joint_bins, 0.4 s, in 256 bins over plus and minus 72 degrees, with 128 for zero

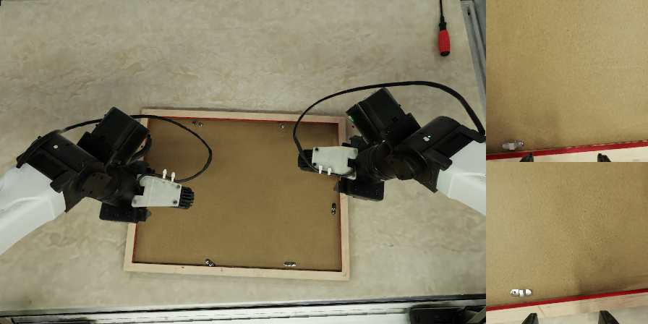R joints 33 101 71 -50 -12 -45, 279 -179 79, 3 26 -96, 98 -19 -2, 44. L joints -35 100 71 -57 12 63, 248 183 81, -6 -21 -98, -99 15 3, 43. Camera 141 9 758, 25 -1 -97, -4 -100 0

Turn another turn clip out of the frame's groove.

117 163 166 132 109 121 119 87 135 131 125 116 88 119
